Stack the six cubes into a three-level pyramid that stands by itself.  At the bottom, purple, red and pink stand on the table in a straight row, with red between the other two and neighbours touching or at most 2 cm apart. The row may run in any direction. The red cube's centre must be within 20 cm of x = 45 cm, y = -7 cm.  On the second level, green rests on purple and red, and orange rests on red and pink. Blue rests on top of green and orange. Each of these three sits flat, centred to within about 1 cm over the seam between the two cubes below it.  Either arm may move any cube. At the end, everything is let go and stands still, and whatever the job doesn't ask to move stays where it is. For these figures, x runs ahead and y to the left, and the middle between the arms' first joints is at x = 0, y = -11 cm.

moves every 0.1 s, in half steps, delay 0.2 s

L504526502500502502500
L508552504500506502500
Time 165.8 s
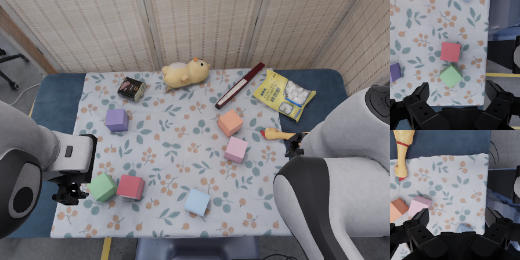C566 R555643282502600500502500400085e556556163 L428643280501600501504501400085e431556162

L510570507500506502500
L507566510500506500500
L506558508500506500500
L508560508500506500500
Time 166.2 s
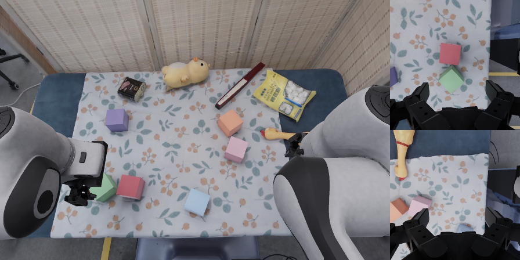C566 R555643282502600500502500400085e556556163 L430655281500600500499500400085e430554167

L508562508500506500500
L508560508500506500500
L508560506500506500500
L510562507500506500500
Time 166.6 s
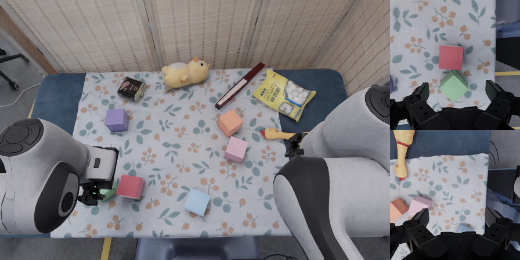C566 R555643282502600500502500400085e556556163 L431668282500600500495500400085e430552176

L510562509500506500500
L509562511500506500500
L510560509502506500500
L508554506502506500500
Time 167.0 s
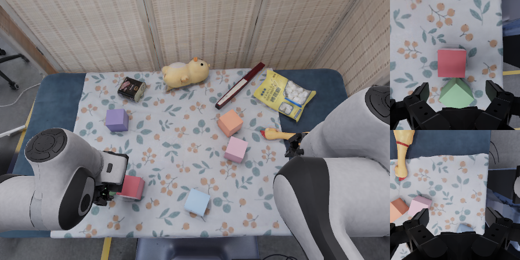C566 R555643282502600500502500400085e556556163 L433680283500600500490500400085e430550186

L506538504
L504530506500504500500
L504526506
L504528504
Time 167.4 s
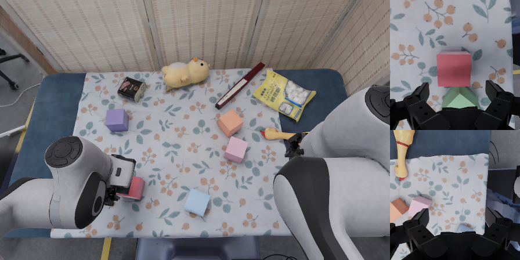C566 R555643282502600500502500400085e556556163 L434687283500600501488501401085e430549195

L504522504
L504516504500502500500
L504514502
L504516504
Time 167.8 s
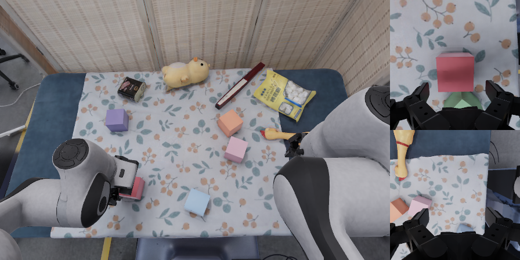C566 R555643282502600500502500400085e556556163 L435692284500600501486501401085e430549200

L502516504
L504514504
L502508502
hold
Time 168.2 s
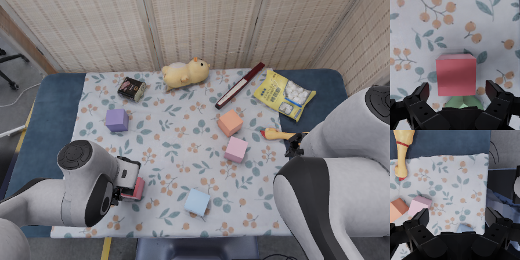C566 R555643282502600500502500400085e556556163 L435695284500600501486501401085e431549204

hold
hold
L502530500500502500500
L502560500
L502570500
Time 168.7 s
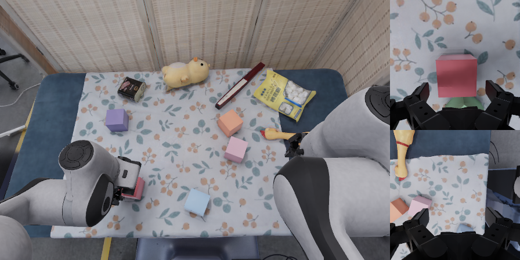C566 R555643282502600500502500400085e556556163 L435698284500600500485500401085e431550210

L500552502
L500522506
L500512502
L500508502500500500460
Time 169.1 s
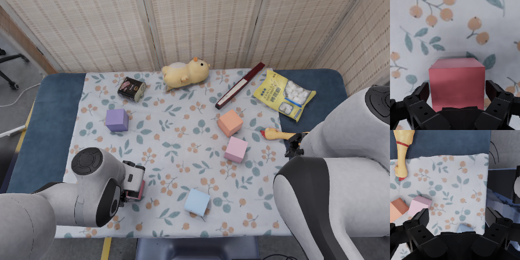C566 R555643282502600500502500400085e556556163 L436707284500600501485501401085e431552219

L500506500500500500460
L500504500500500500460
L500502500500500500460
L500478500500500500460
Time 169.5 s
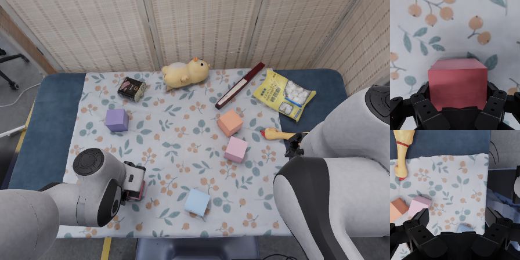C566 R555643282502600500502500400085e556556163 L436708284500600501485501401065e431552219

L502456502500500500460
L514434509500496500460
L525430513498492500490
L520462509498494500490
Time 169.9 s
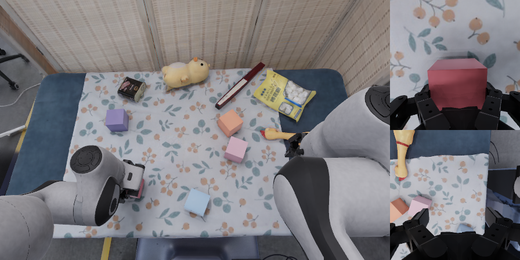C566 R555643282502600500502500400085e556556163 L436701285500600501486501401065e431551214

L506488504
L494506496
hold
hold
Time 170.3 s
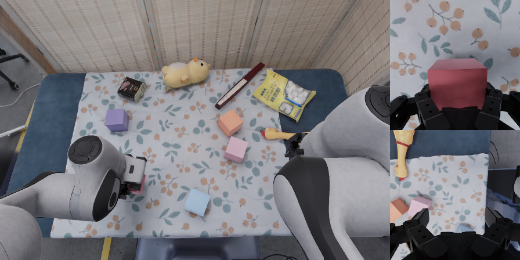C566 R555643282502600500502500400085e556556164 L439696287500600500489500401065e432549208

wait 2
R491520516500504502500 L515502511500498500490
R482540529502508502500 L529506520
R476558541502512502500 L541506526500494500490
R476556539500512500500 L539506526500494500490
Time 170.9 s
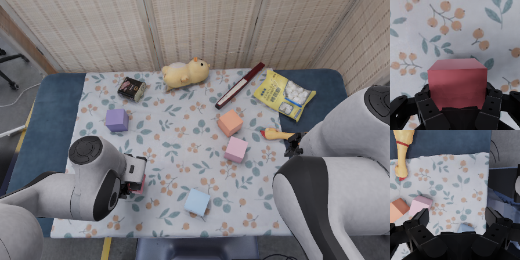C566 R553648285501600501498501400085e555554169 L442696289500600500490500401065e432550210

R478548537500512500500 L535500526500494500490
R478546537500512500500 L535498526
R478550539500510500500 L535498526498496500490
R478550537500510500500 L535498526500494500490
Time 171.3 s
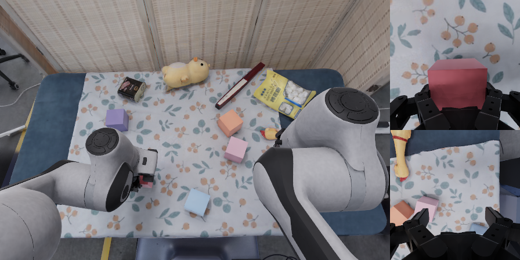C566 R549658293501600501490501401085e554551181 L450696294500600501493501400065e434551214

R478548539500510500500 L535498524
R478548537500510500500 L535498524500496500490
R478548539500512500500 L535500524498494502490
R478552539500512500500 L535500526498494502490
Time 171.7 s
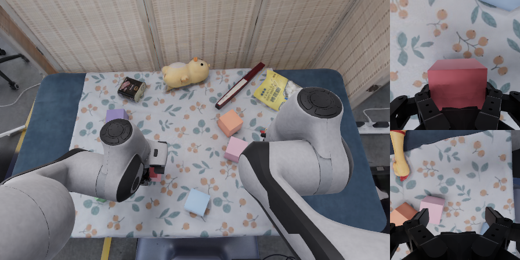C566 R545667299501600501483501401085e553549194 L456695299501600501496501400065e435552218

R478552539500510500500 L537502526
R480550539500510500500 L535502526500496500490
R480548539500512500500 L533508526500492500490
R480548539500512500500 L535512526500492500490
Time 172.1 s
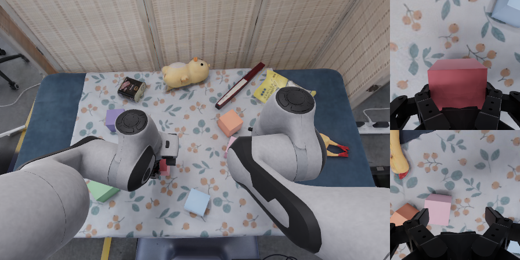C566 R540679308501600501474501403085e552550210 L464695305501600501501501400065e437554223

R480548537500512498500 L531522522500494502490
R482542533500512498500 L523526517500494502490
R489528523500508500500 L513522513
R491520520 L506524508
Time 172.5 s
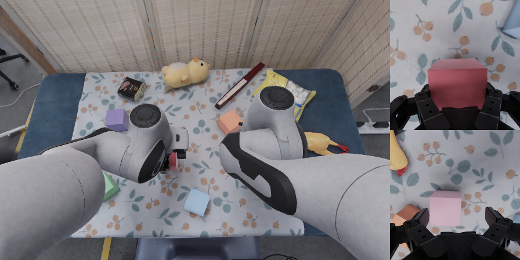C566 R536687314501600500467501406085e552552221 L470698308500600500505500400065e439556228

R491518518500504500500 L500526504
R489522517 L500530502
R491520514 L502524504
R495512512500502500500 L502518504
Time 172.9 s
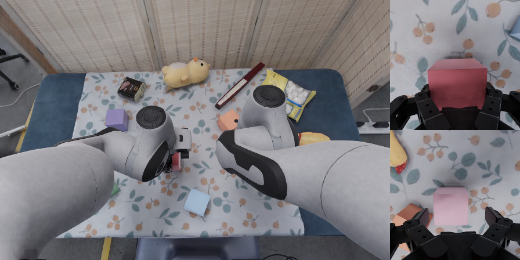C566 R534691317501600500464501407085e552554227 L471703309500600500505500400065e440558233

R495510510 L502516502
R495512512500502500500 L500518502
R493514510 L500518502
R495512510500502498500 L500514502
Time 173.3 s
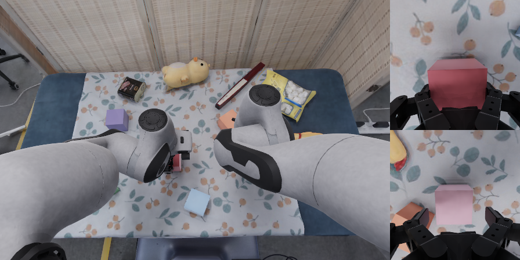C566 R533694319501600500463500407085e551556231 L471706309500600500505500400065e441559235

R498506506 L502510502
L500504502
hold
hold
